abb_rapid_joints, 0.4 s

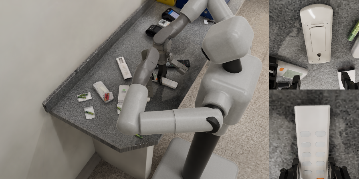R joints 117 32 -129 -110 7 -23 60, 321 -121 17, -9 0 -100, 1 100 -1, 45. L joints -90 33 86 -107 39 -64 -55, 385 -12 85, 20 -28 -94, 81 58 0, 66. Camera -9 853 1169, 29 -56 -77, -89 -46 0
T_ROB_R: MoveAbsJ [116.7,32.0,-128.6,-109.5,7.0,-23.0,59.5], vmax, fine, tool0;
T_ROB_R: g_MoveTo 45.2;
T_ROB_L: MoveAbsJ [-89.9,32.9,85.8,-107.5,38.5,-63.7,-55.2], vmax, fine, tool0;
T_ROB_L: g_MoveTo 65.6;

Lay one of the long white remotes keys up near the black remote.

T_ROB_R: MoveAbsJ [116.6,32.2,-128.3,-109.5,6.8,-22.9,59.7], vmax, fine, tool0;
T_ROB_R: g_MoveTo 61.2;
T_ROB_L: MoveAbsJ [-90.0,32.8,85.9,-107.5,38.6,-63.7,-55.2], vmax, fine, tool0;
T_ROB_L: g_MoveTo 66.5;
